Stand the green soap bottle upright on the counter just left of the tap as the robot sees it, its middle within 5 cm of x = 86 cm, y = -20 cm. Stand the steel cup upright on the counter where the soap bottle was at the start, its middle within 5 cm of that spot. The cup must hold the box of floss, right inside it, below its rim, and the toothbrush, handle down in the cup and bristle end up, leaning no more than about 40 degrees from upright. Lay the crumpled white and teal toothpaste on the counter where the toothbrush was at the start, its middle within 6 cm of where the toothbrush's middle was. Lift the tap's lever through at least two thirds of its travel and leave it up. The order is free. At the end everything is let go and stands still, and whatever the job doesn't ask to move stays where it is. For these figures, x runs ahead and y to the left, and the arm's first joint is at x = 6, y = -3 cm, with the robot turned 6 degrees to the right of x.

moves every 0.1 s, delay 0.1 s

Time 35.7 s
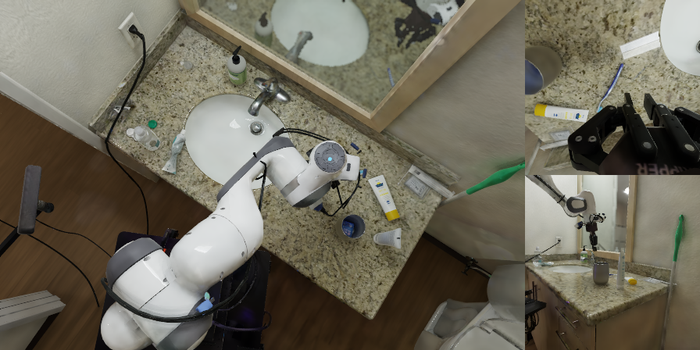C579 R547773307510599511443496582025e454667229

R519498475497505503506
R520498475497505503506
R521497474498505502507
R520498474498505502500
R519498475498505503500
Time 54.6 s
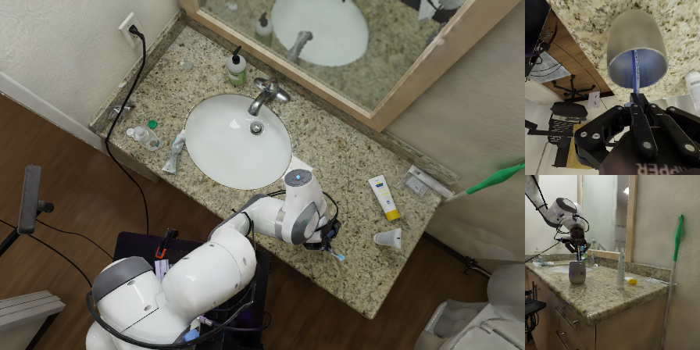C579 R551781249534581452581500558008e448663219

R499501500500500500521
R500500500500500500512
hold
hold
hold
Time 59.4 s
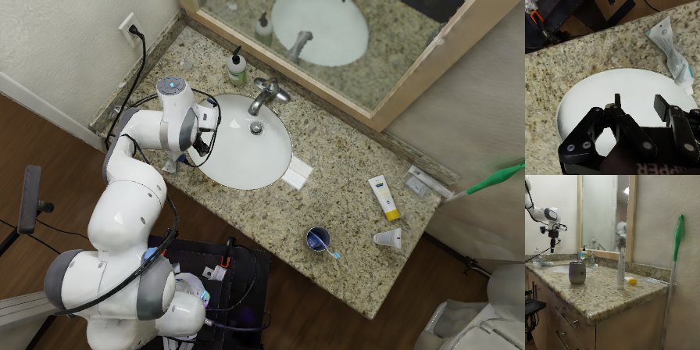C579 R444784329499598482432513572054e433665235

R473504520499489507500
R475503518499490506500
R480502516499492506500
R484501512500494505500
R491501507500497503500
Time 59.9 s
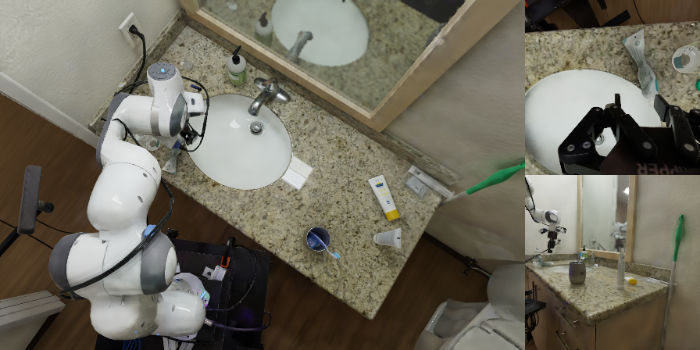C579 R431785338492598480419505559054e432668243

R492501506500497502506
R491501506500496502506
R490501507499497502500
R492501506499497502500
R494500505500497503500
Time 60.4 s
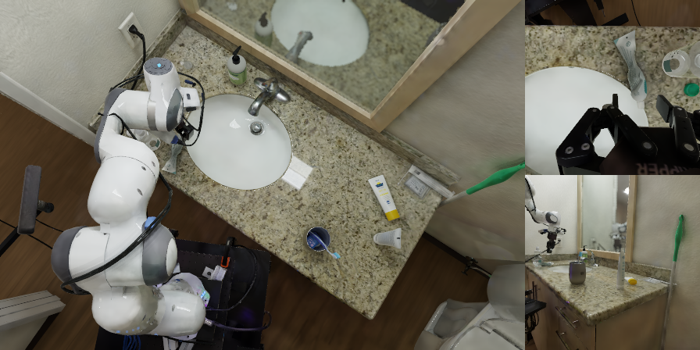C579 R427786342490597479415503553060e432670246

R494500505500498502500
R494500504500498502500
R493501505
R496500502
hold
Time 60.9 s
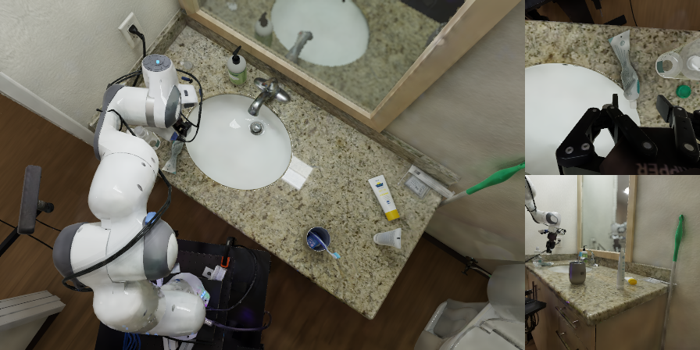C579 R424787343489597479414501550060e432671249

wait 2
R497511497498499502500
R496522493496499503500
R495531492495500503500
R495529494496500503500
R495524495497500503500
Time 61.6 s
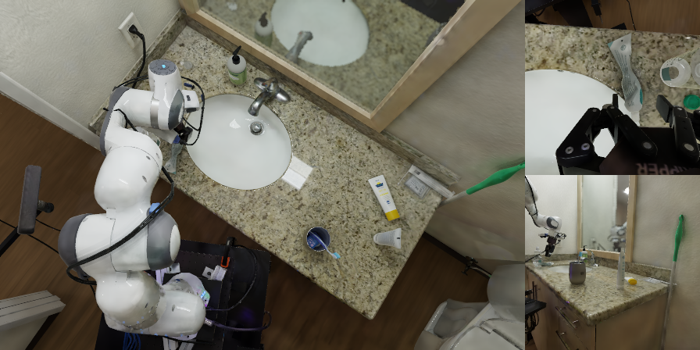C579 R423796340485595473413501550060e432674253

R497522496498500502500
R499513498
R498511500
R499510500
R499513499
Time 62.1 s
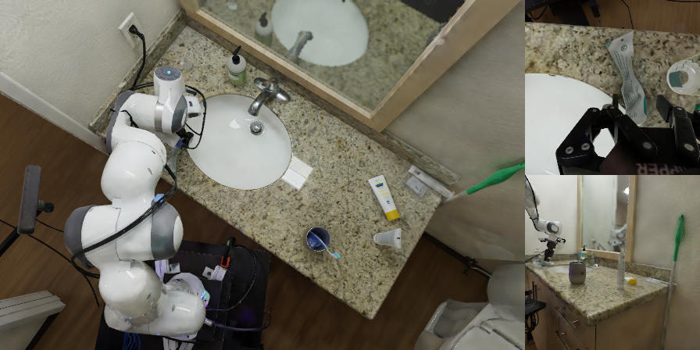C579 R421804339484594470413501550060e432677257

R499511500
R499507501
R500507501
R500508501
R500509501
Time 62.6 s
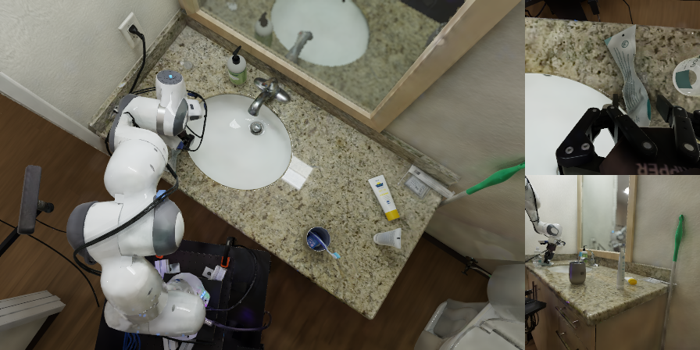C579 R421809338484594470413501550060e433678259

R500505501
R500503500499500501460
R500501500499500501460
R500501501500500501460
R500500501501500500460
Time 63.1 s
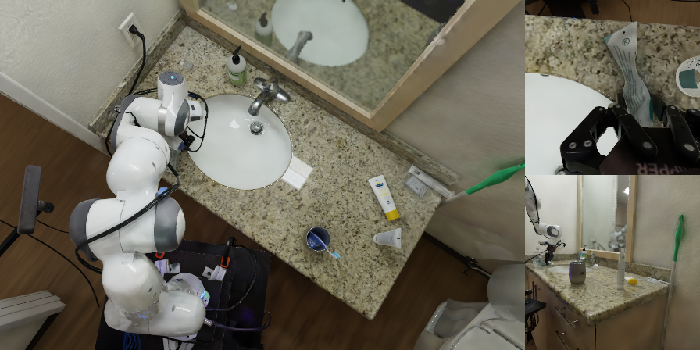C579 R421811338483594470413500550039e433679260

R499500500500500500461
R499501499500500500470
R500501500500500500472
R500501501500500500472
R500501500500500500472
R501483500
R502466500
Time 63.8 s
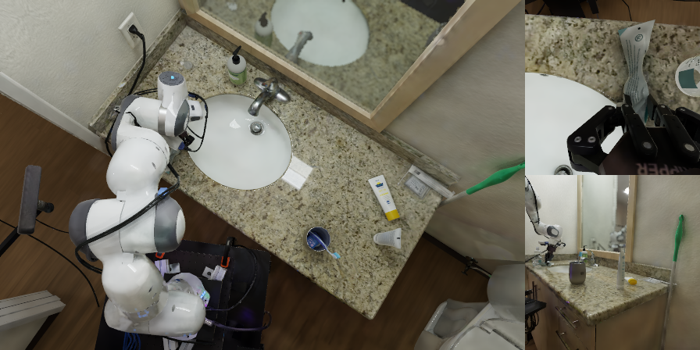C579 R421810339483594470413500550028e433679260

R516465497500503500490
R529479493499506500490
R534494492499506500490
R530495494500505500490
R529495493500506500490
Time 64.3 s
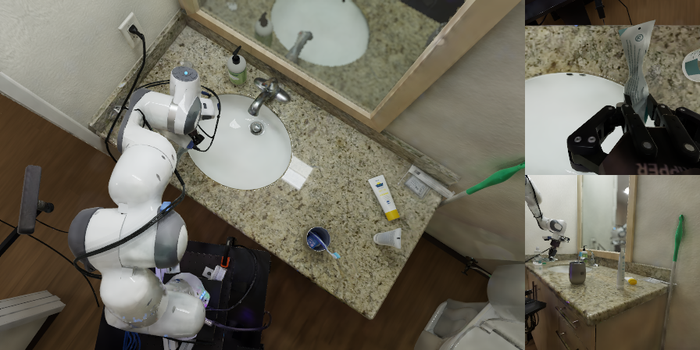C579 R434799337481594471418501557028e436675254

R532500492500507501490
R534501493500506501490
R532499494501506500490
R531499493500506500490
R532499493500506500490
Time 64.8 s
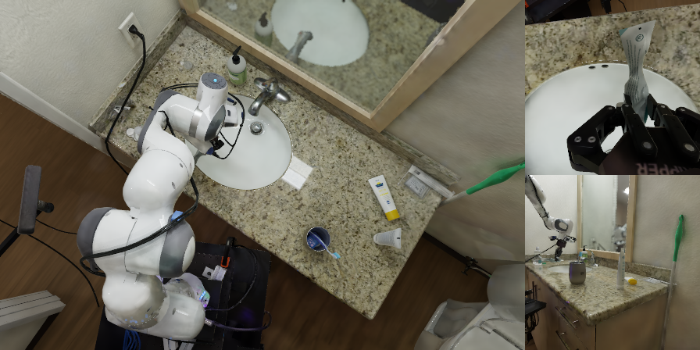C579 R452800333477594474426500567028e441674252

R533499494500506500490
R532499494500506501490
R532500494500506501490
R532500494500506500490
R532499495500506500490
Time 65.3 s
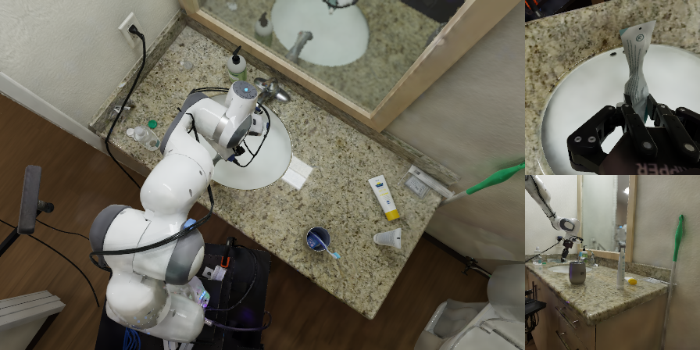C579 R469800330474594477435501576028e446675251

R532499495500506501490
R533499494500506501490
R533499494500506500490
R532499495500506500490
R532499495500506501490
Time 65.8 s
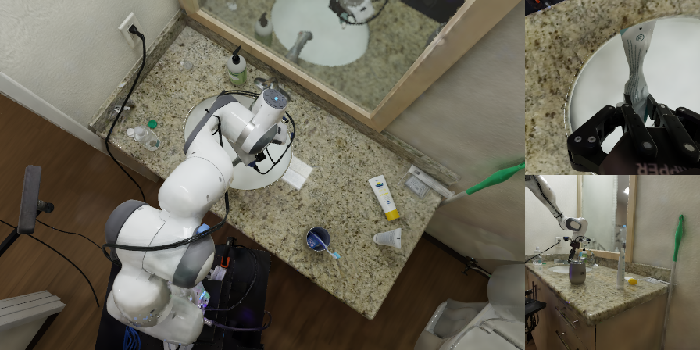C579 R487800327472594481445500583028e451677252

R533500494500506501490
R533499494500506501490
R532499495500506500490
R532499495500506500490
R532500494500506501490
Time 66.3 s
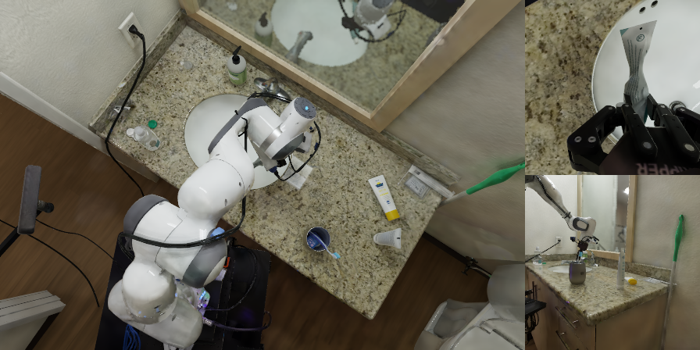C579 R503801324470594484454500589028e457680253

R532499494500506501490
R534499495500506501490
R533499495500506500490
R532499495500506500490
R532499495500506501490
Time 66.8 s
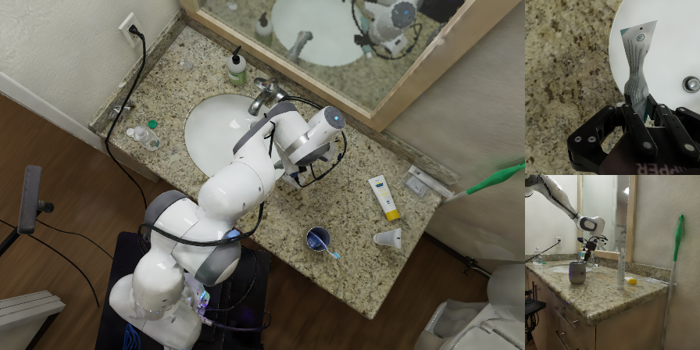C579 R523802321468594489466500594028e465685255

R533498495500506501490
R534499495499506501490
R533499495499506500490
R532499495500507500490
R533498495500507501490
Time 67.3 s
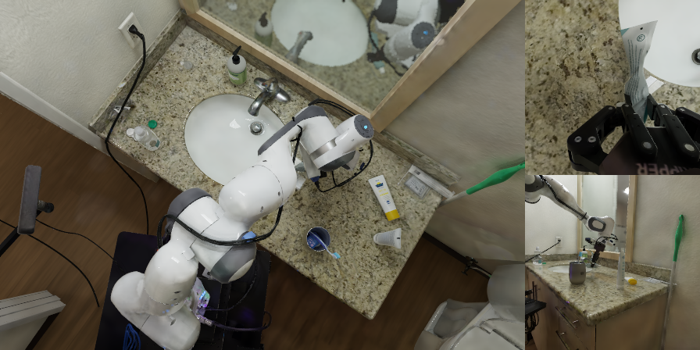C579 R541802318467594492478501598028e474693256

R533498494500506501490
R534499496500506500490
R532499495500506500490
R533498494500506501490
R534498494500506501490
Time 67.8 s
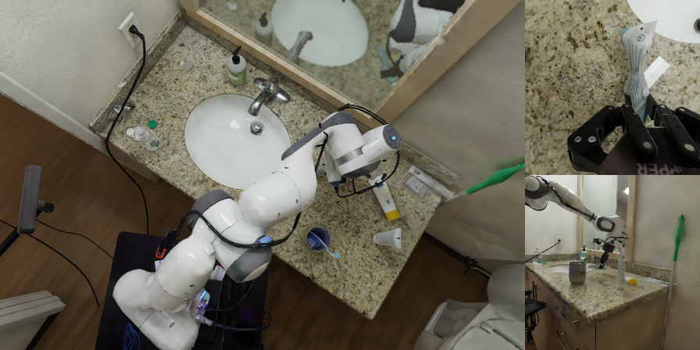C579 R558802315466594496490500600028e484704256

R532500495500506501490
R527500497500505500490
R519499498500504500490
R511504499
R506509500
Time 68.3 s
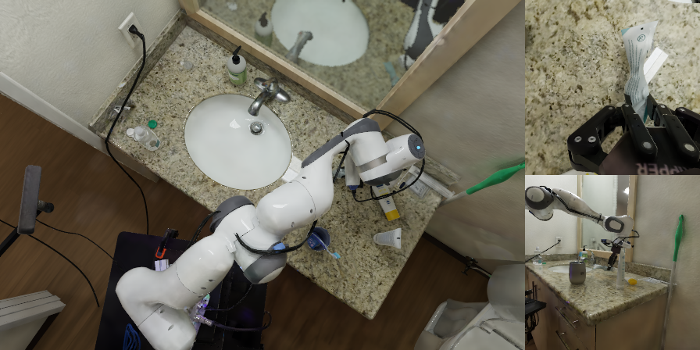C579 R570804313466594499498500600028e492715255

R504511500500501500490
R504507500
R503502500
R501503501
R500505500
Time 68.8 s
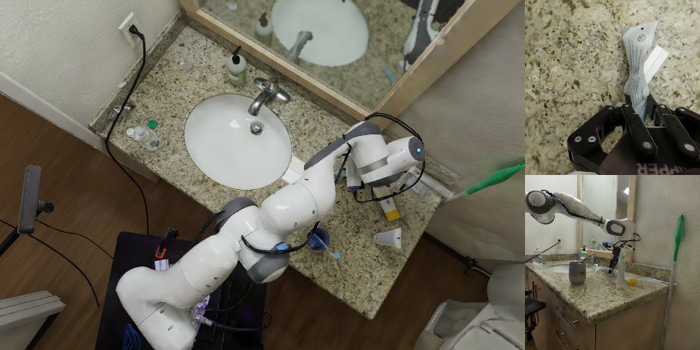C579 R572809312466594499499500600027e494720255

R500505500
R501504500
R500502500
hold
R500500500500500501528
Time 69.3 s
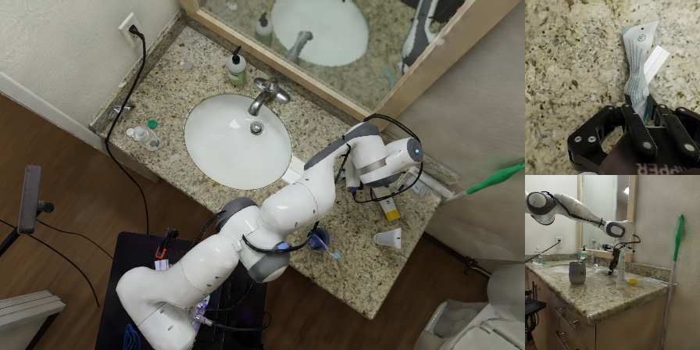C579 R572811312466594499499501600027e494721255

R500501500500500501528
R500501500500500500528
R500500500500500500521
R499498501500500500512
hold
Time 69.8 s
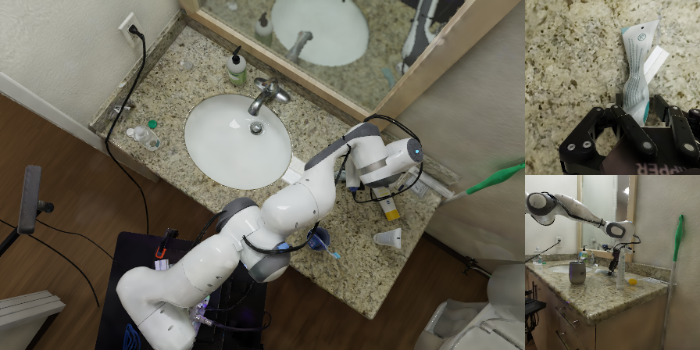C579 R572811313465594499499500600056e494721254

hold
hold
R501485499500500500507
R500469499500500500507
R497453495500500500516
R494450492500500500510
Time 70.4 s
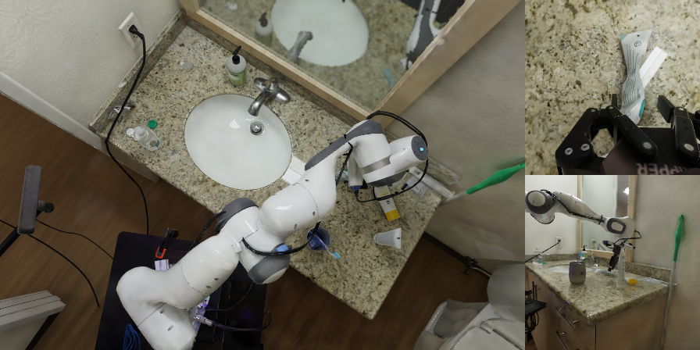C579 R572800312465594500500500600065e493716253

R489454486500500500515
R486456482499500500507
R484457479499500500514
R484456479500500500508
R491476487500500500506
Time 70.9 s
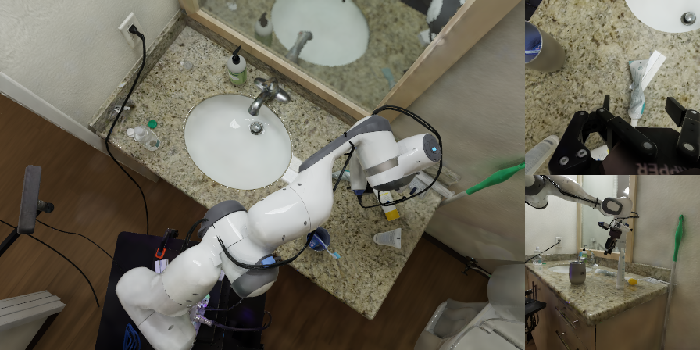C579 R567777305466594500500500600085e487700249

R497495495
R501508501
R501503501
R500496499
hold
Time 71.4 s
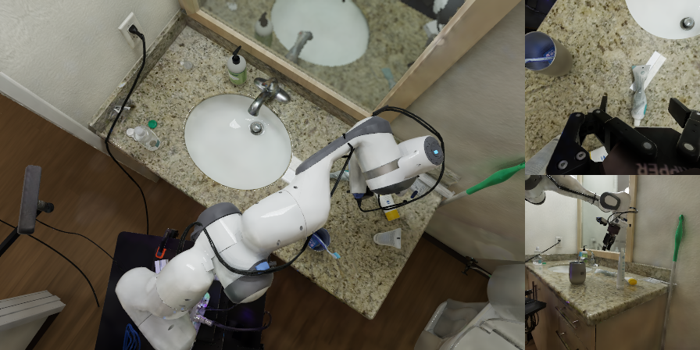C579 R565773302466594500500500600088e484695248

R500503500
R501502501
hold
hold
hold
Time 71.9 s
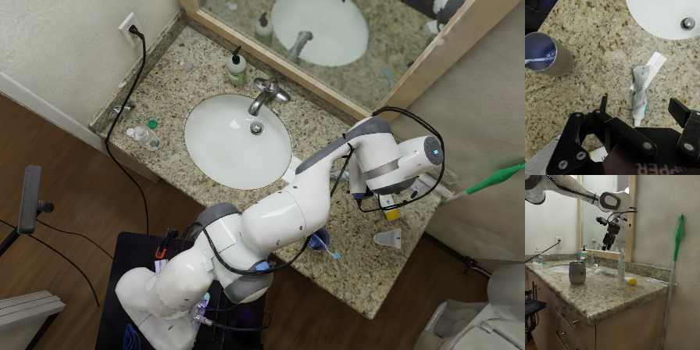C579 R565774302466594500500500600088e484695248

hold
hold
hold
hold
hold
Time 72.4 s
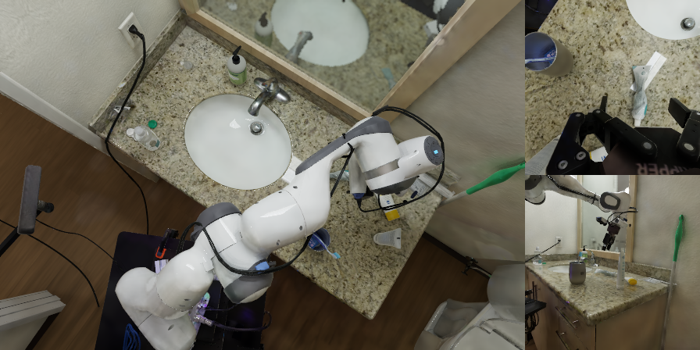C579 R565774302466594500500500600088e484695248

hold
hold
hold
hold
hold
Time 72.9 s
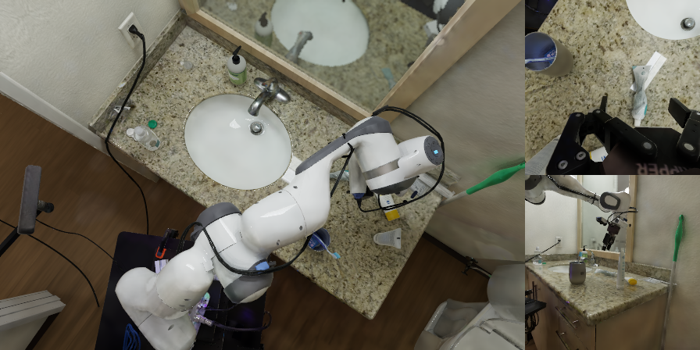C579 R565774302466594500500500600088e484695248

done
